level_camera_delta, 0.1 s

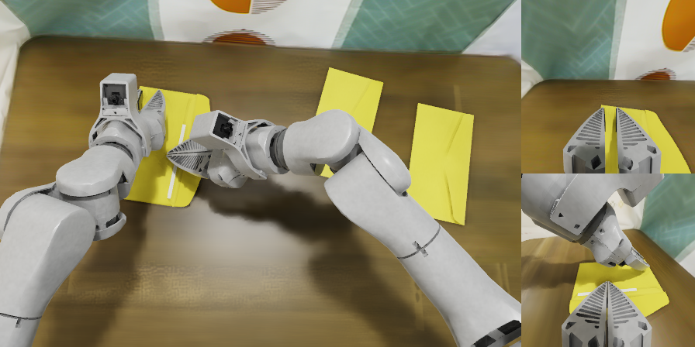R -118 732 243, -72 67 17, 24 1 97, 0. L -175 740 361, 1 69 73, 100 0 -1, 25. Base. Camera 762, 4 96 28, 100 -4 0

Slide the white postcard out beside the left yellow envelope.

R501501500 L500505497499500500501 B500500500
